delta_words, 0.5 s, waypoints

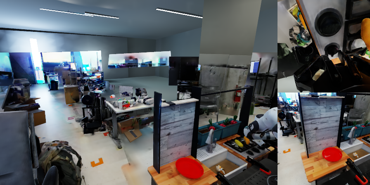R 1037 699 988, 40 89 24, -23 -16 96, 36. Camera 841, 0 23 97, 100 0 0

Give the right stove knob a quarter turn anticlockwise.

R left 2 down 3 tipaway 3 cw 8 tipleft 2 close 35
